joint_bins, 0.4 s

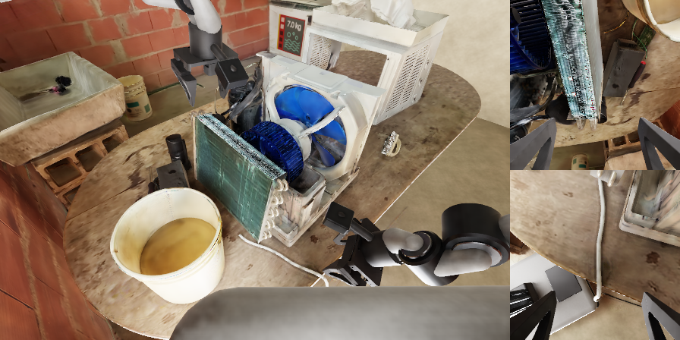R joints -52 76 -94 -135 39 21 3, 297 -90 123, 27 51 -81, 88 -47 0, 71. L joints -95 39 -79 -74 0 -28 -83, 535 165 352, 3 14 -99, -58 81 9, 68. Torso joints 665. Base. Camera 60 59 612, 70 2 -71, 0 -100 -2

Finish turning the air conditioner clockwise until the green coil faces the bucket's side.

done
